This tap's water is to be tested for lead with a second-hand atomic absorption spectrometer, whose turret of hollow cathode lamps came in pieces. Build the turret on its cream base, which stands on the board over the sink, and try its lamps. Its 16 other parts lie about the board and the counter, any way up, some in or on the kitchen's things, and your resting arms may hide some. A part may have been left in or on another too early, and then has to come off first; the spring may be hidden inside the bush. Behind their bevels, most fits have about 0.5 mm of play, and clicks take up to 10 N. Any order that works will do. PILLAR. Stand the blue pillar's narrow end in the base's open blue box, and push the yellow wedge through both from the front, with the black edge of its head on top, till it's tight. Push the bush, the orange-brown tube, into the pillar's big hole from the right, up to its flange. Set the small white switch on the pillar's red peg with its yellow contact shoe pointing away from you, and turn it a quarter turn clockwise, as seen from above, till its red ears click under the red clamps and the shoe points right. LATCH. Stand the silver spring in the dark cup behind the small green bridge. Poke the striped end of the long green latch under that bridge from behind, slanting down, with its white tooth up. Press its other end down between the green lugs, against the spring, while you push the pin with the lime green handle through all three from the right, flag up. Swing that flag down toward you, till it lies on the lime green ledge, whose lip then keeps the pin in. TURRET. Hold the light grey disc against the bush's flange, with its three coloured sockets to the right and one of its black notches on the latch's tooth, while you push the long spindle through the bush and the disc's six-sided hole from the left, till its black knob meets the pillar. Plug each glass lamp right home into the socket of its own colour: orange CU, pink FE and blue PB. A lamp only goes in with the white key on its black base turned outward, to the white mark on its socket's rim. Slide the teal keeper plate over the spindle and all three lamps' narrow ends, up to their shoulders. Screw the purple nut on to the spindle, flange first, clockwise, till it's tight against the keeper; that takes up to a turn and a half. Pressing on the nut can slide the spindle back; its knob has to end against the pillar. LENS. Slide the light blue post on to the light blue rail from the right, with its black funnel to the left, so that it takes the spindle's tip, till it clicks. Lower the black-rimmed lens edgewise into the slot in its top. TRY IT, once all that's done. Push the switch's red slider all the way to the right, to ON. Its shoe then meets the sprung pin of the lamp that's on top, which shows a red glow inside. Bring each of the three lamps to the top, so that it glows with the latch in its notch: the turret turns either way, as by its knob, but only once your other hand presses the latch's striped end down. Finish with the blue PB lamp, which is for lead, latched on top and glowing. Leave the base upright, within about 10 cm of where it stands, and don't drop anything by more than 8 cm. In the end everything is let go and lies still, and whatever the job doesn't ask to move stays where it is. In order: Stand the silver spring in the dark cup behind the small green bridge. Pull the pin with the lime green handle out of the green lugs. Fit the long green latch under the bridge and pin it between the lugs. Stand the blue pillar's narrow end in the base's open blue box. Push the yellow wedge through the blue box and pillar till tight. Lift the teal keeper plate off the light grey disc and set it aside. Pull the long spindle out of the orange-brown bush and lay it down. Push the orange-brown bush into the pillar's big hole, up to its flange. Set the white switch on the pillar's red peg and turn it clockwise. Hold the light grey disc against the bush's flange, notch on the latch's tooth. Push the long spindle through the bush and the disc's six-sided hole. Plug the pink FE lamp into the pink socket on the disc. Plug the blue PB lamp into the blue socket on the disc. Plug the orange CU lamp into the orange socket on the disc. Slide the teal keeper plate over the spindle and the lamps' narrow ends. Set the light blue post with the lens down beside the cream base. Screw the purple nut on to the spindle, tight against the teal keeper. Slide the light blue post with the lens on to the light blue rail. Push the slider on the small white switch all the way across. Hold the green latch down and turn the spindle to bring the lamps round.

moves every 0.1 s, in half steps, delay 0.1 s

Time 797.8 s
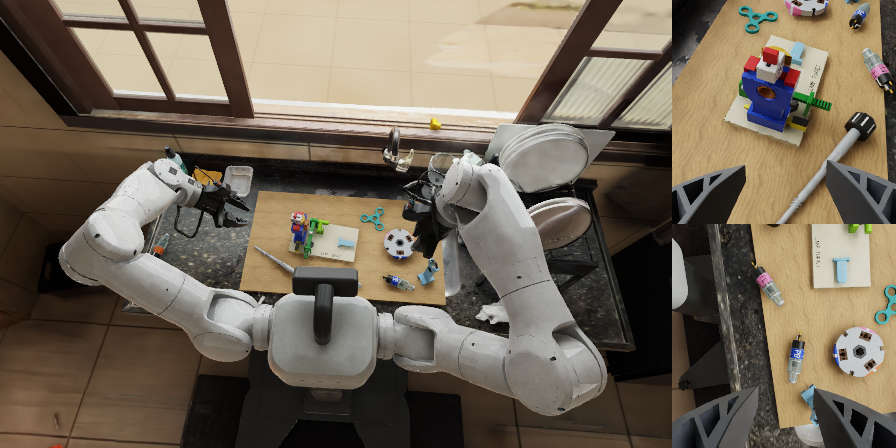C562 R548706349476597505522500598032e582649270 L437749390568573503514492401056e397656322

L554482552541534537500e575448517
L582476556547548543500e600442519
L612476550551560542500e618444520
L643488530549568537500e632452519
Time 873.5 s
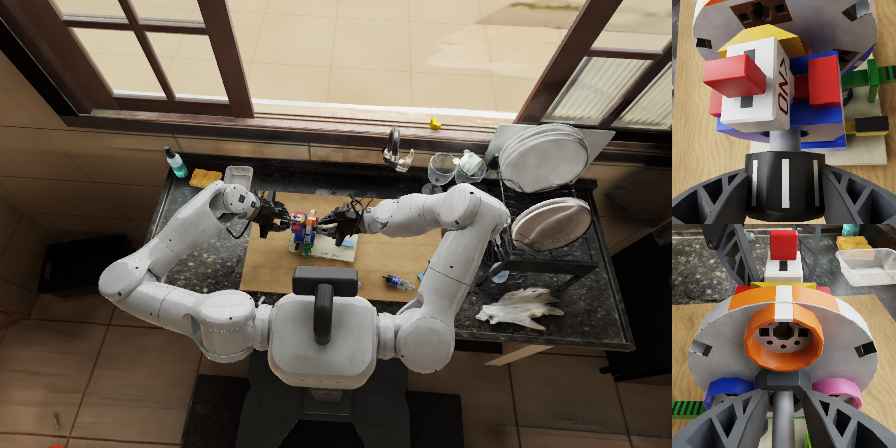C562 R486775394415550515518500598020e573676352 L462775398552584516484528405040e378720325

R494498498 L512500497
R494498498 L510500495
R494498498 L510500495
R494498498 L510500497
R494498498 L510500497
R494498498 L510500495
R494498498 L510500495
R496498498 L510500495
R494498498 L510500495
R494498498 L510500495
R494498498 L510500495
R494498498 L510500495
R494498498 L512500495494502500490
R492498499 L514500495490502501490
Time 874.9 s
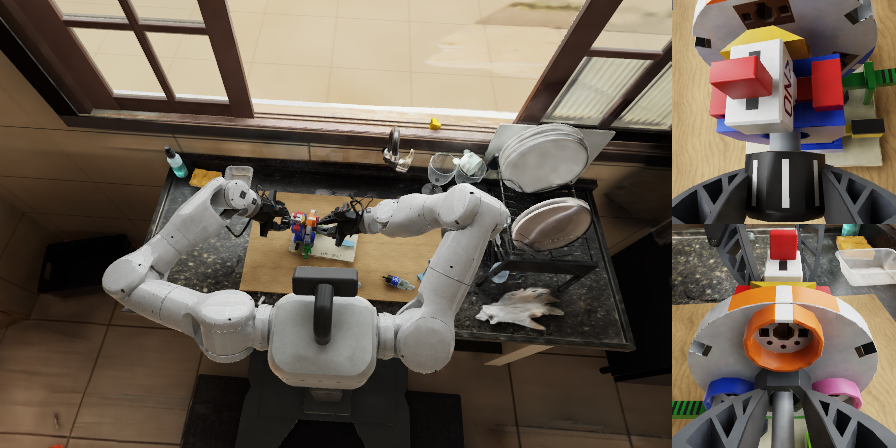C562 R486775394415550515518500598020e573676353 L462775398551585513484525405040e379721327

R492498499 L514498497504502500490
R492498497 L516498497518502497490
R492496497 L516500495508502495490
R492496499 L518500493494502498490
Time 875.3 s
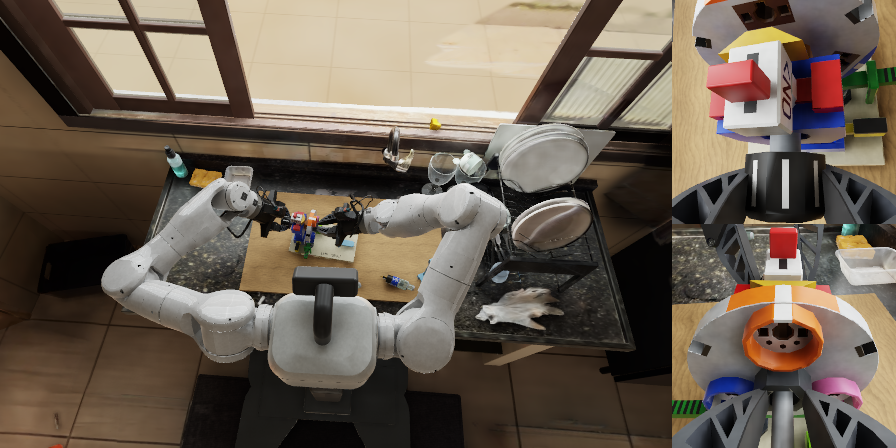C562 R486775394415550515518500598020e573676353 L462775398551585516484528405040e379721327

R492496499 L518500495494504498490
R492496499 L518498495
R492496499 L516498495
R492496499 L516498495
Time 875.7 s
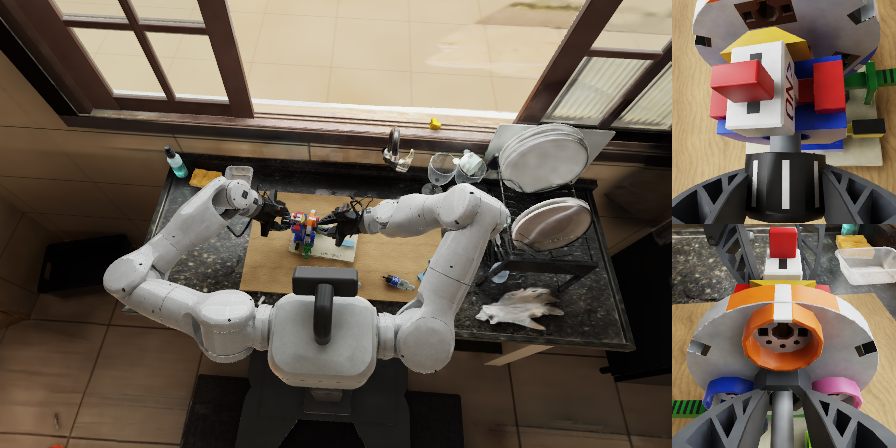C562 R486775394415550516518500598020e573676353 L463775398550585514484525405040e379721328

R492496499 L516498495
R492496499 L516498495
R492496499 L516498495
R492496499 L516498495
R492496499 L516498495
R492496499 L516498493
R492496499 L516498495
R492496499 L516498495
R492496499 L516498493
R492494499 L515498491
R490490501 L517498489
R490490501 L515498491
R490490499 L515498491
R490492499 L515498491
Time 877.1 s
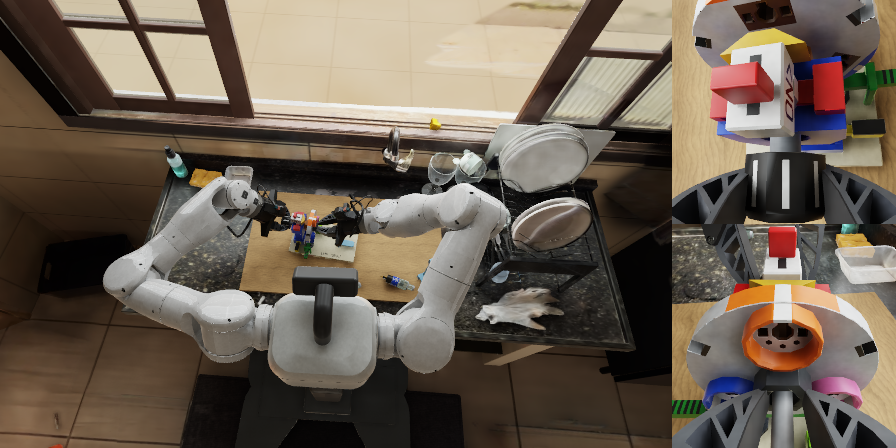C562 R486775394415550515518501598020e573676353 L463775398551585514483526405040e379721328

R496494500 L504500494
R496494500 L504500494
R496494500 L502500496
R496494500 L502500496
R496494500 L502500496
R496496500 L502500496
R496496500 L502500496
R496496500 L502500496
R496496500 L502500496
R496496500 L502500496
R496496500 L502500496
R496496500 L504500496
R496496500 L508500495
R496496500 L510502495
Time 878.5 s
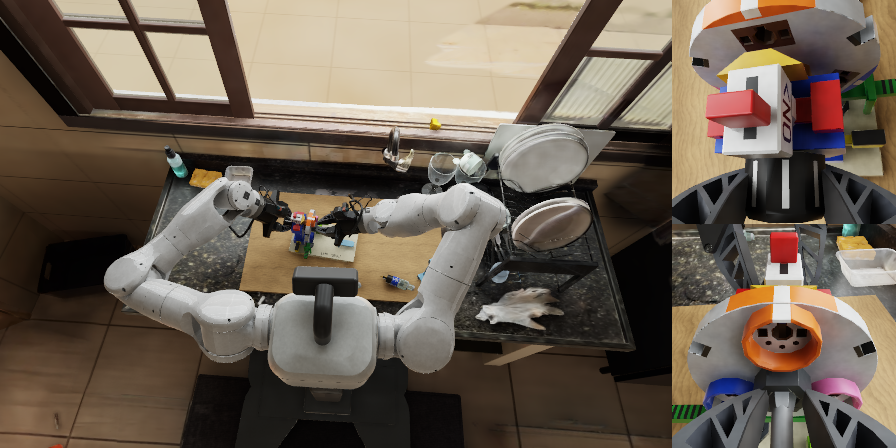C562 R486774394415550515518501598020e573676353 L465775398551585514483526405040e380721328

R494496500 L510502495
R496496500 L508500495
R496496500 L508500495
R496496500 L508500495
R496496500 L508500495
R496496500 L508500495
R496496500 L508500495
R496496500 L508500495
R496496500 L508500495
R496496500 L508500495
R496496500 L508500495
R496496500 L508500495
R496496500 L508500495
R496496500 L508500495
R496496500 L504502498
R496496500 L500502498500500500490
R496496500 L500502498500500500515
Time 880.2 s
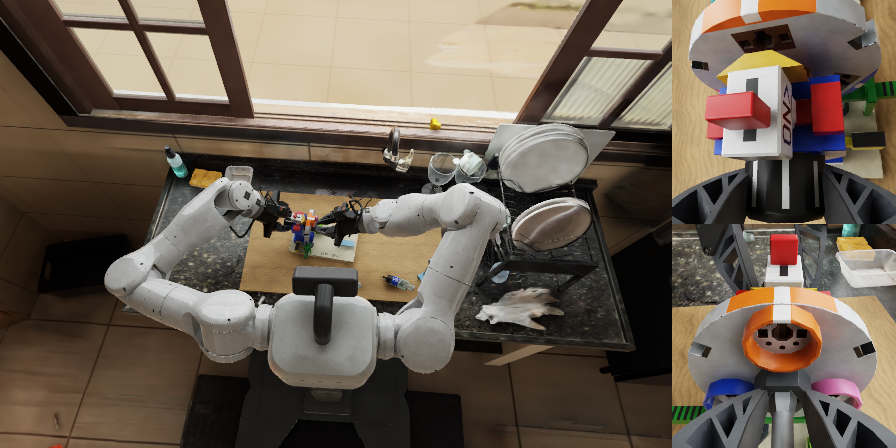C562 R485774394415550515518501598020e573676353 L465775398551585514483526405040e380721328

R496496500 L502502498500500500515
R496496500 L502500498500500500513
R498498500 L494502506
L492502507
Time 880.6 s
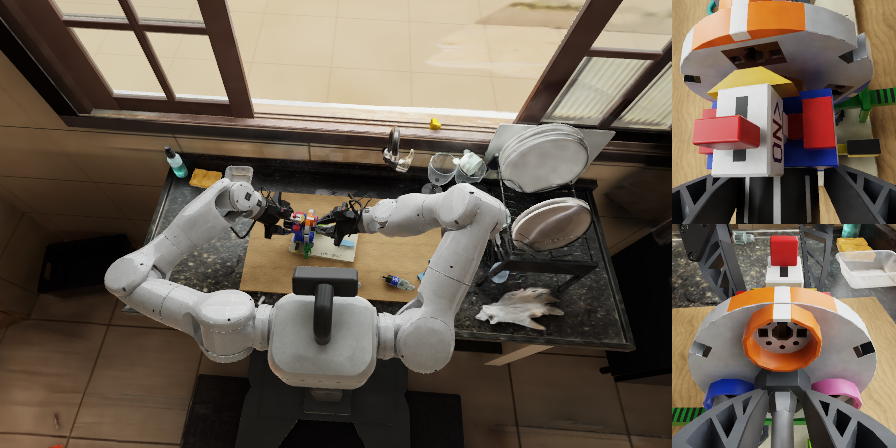C562 R485774394415550515518500598020e573676353 L466775397552584513482525405054e380721328

L492502507
L494502504
R508492497500500500506 L496500502
R518486497500500500506
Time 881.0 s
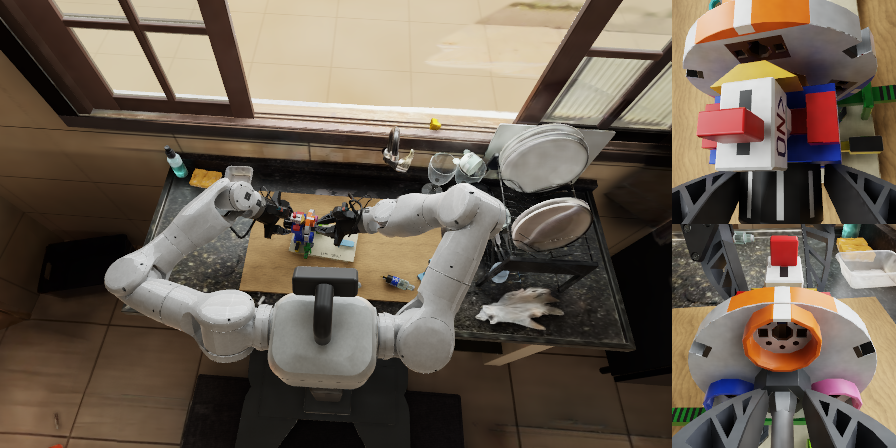C562 R485774394415550515518500598020e573675352 L466775397552585513483526405054e380721328

R528486496
R534496496
R534496496498502498506
R534494494498500498506
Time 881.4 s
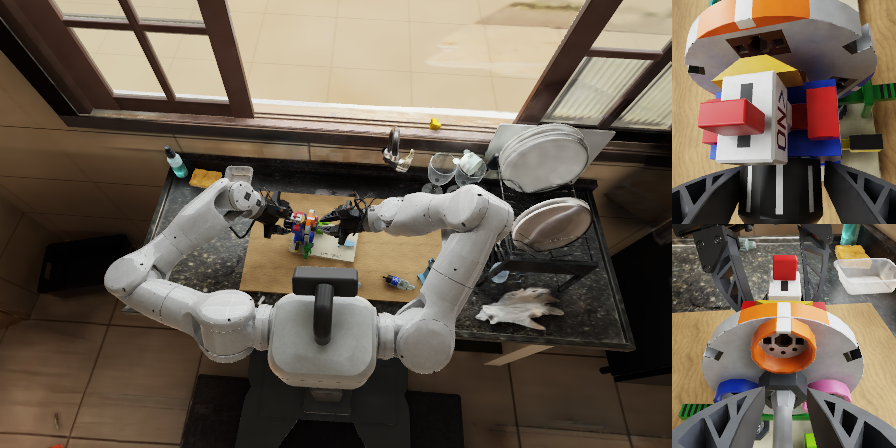C562 R489770393414549515518500598026e576673350 L465775397551585514483526405054e380721328

R534494494
R534496496
R531496490500498494500
R529496484499496492500
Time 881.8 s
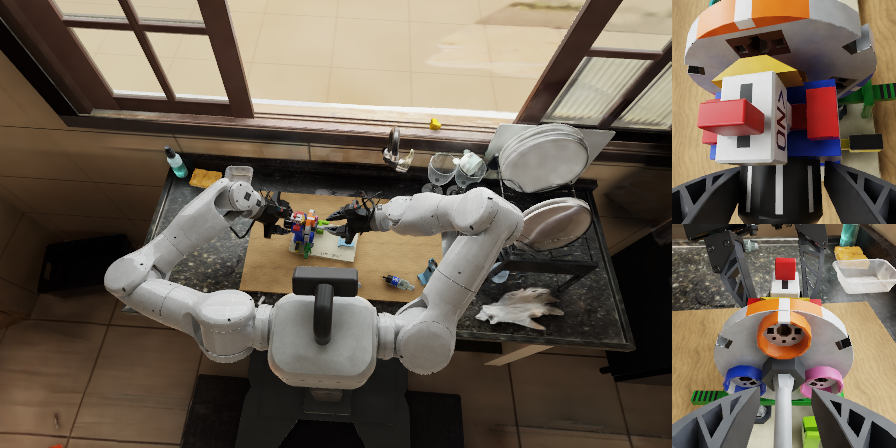C562 R494767392414549515517500599030e579671346 L465775397551585514483526405054e380721328

R527496480499494492500
R529496480499492492500
R529496480499492492500
R529496482498494494500
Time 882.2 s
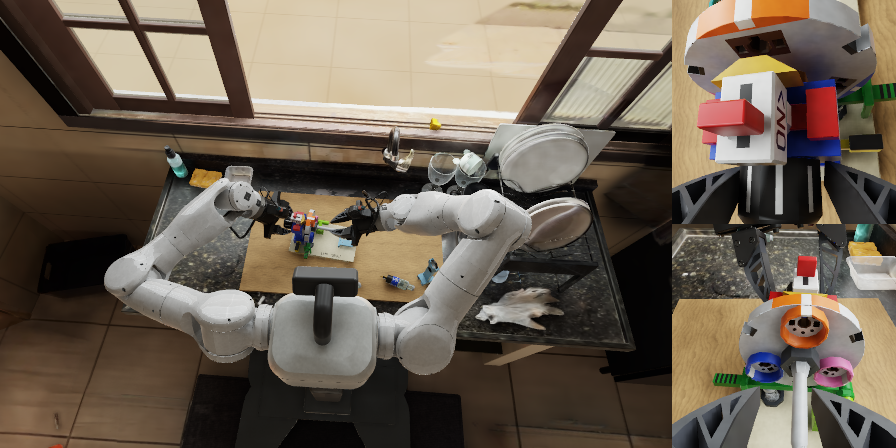C562 R498765389416553510511498599030e580667343 L465775397551585514483526405054e380721328

R529500480498492494500
R531504482499492492500
R531506480499492492500
R530506478499492492500
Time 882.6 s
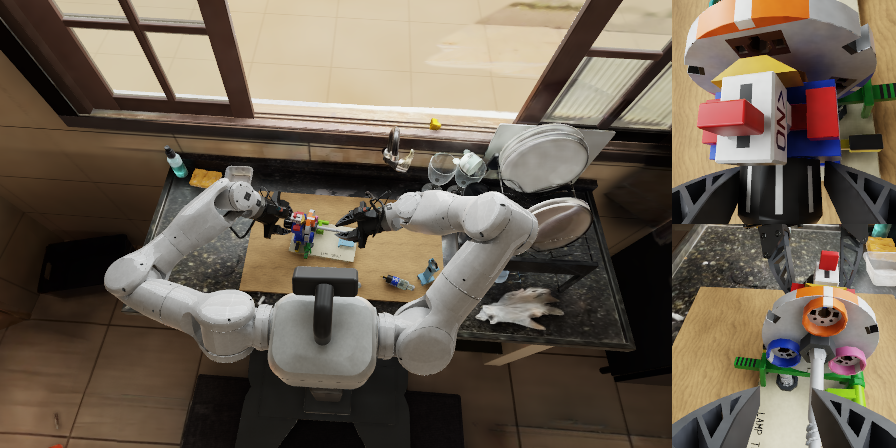C562 R502764385417556505504498600030e581665340 L465775397551585514483526405054e380721328

R531506480500492494500
R531504480500494494500
R527504482498494494500
R525506480498494494506
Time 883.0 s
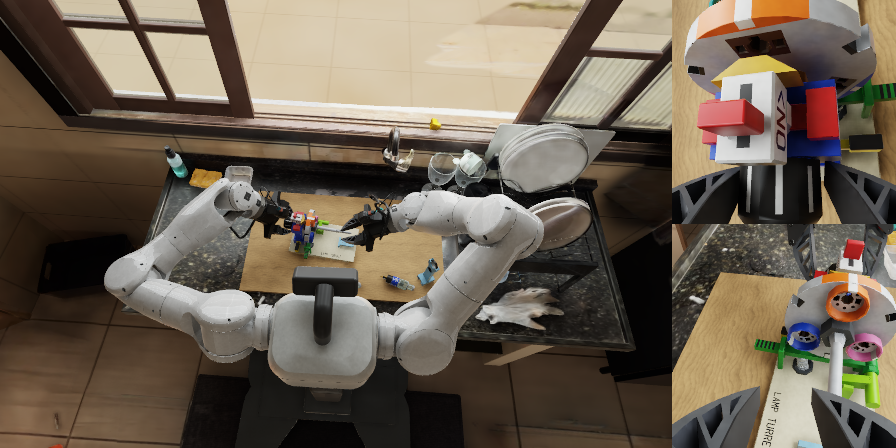C562 R506763381419559500498497600030e582663337 L465775397551585514483526405054e380721328

R529510482500494494506
R531512480500494494500
R530512478498494494500
R528510478498492494500
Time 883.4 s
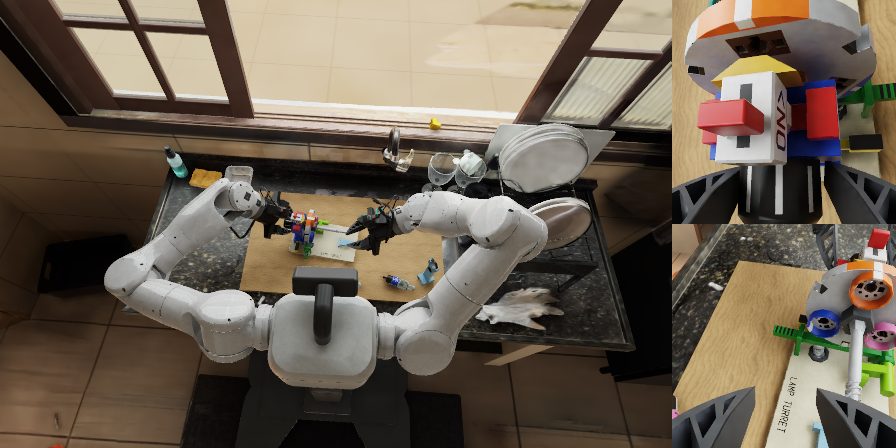C562 R511764377421561496492497600035e583662335 L465775397551585514483526405054e380721328

R529510480500492494500
R529510480500494494500
R521508486
R521510486498496496500
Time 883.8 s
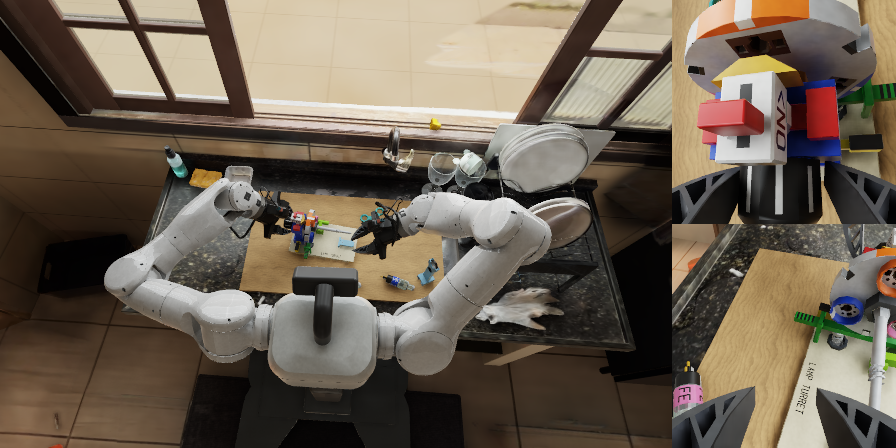C562 R515765373423563491486497599035e584661334 L465775397551585514483526405054e380721328

R525514480498494496500
R529516480498494494500
R529516480498492494500
R529516480500492494500
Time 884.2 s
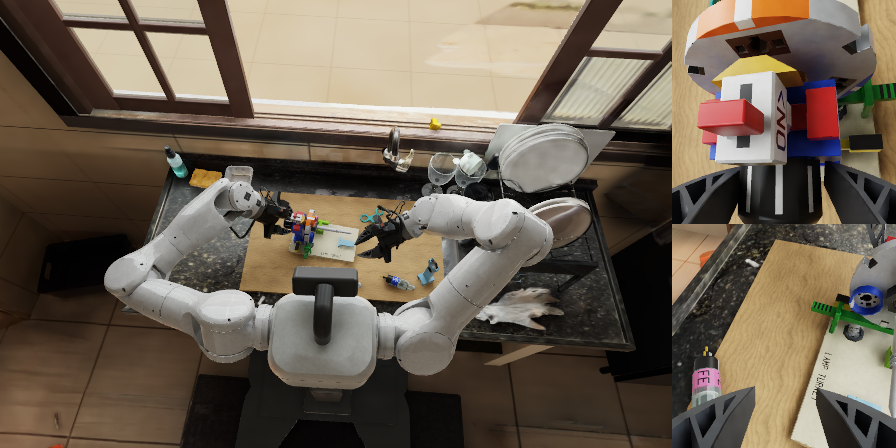C562 R518767370425565487480497598035e585661333 L465775397551585514483526405054e380721328

R529516482500494494500
R527516480498494496500
R519512487
R519516487498496496500 L496496500
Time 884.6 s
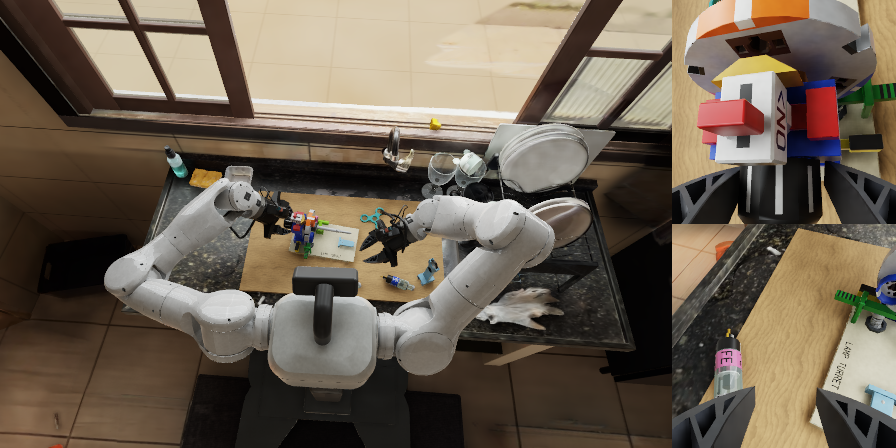C562 R522768366427567483475497597035e585661333 L465775397551585514483526405054e380721328

R523522484498494494500 L494490498
R527526482498492494500 L492486499
R525524482498492494500 L494484498
R523522484498494494500 L494484498
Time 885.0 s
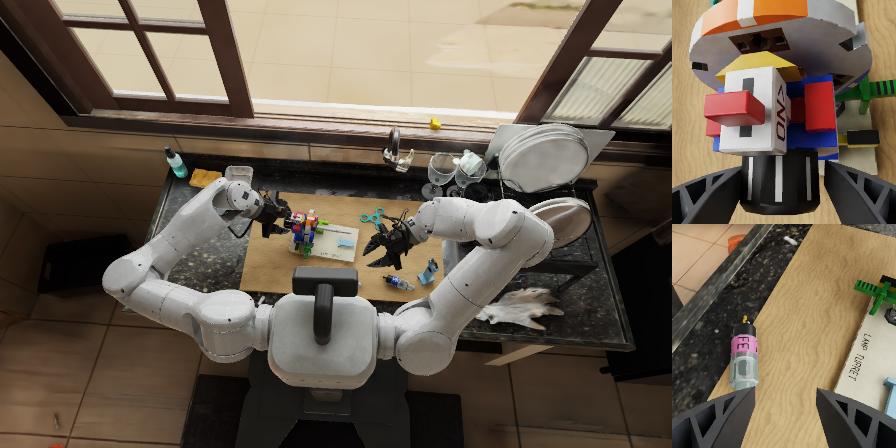C562 R525771363430568479469498595035e585662334 L464774397551585514483526405054e379721327

R521522486498494496500 L496486496
R521520486498496496500 L496488498
R519518489498496496500 L496488498
R515516491 L496490498
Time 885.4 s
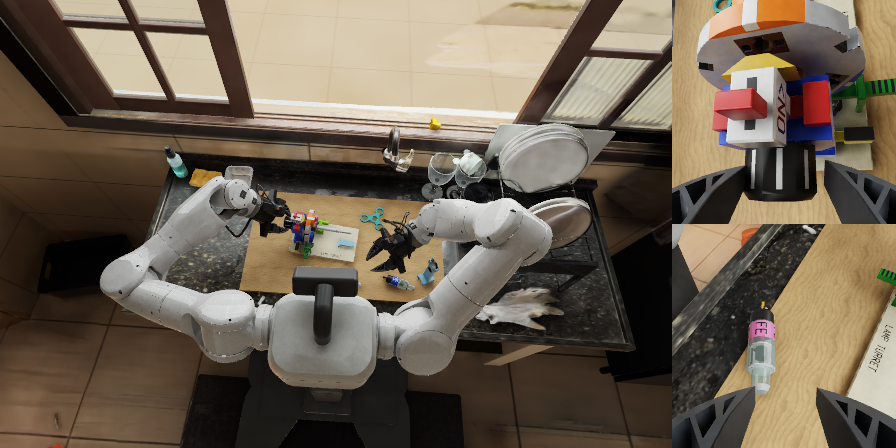C562 R528774361432569475464499593035e585663335 L463772397551585514483526405054e379720327

R511518491500500496500 L496490498
R510518493 L496490498
R509518491 L498488498
R509518491498500498500 L498488498
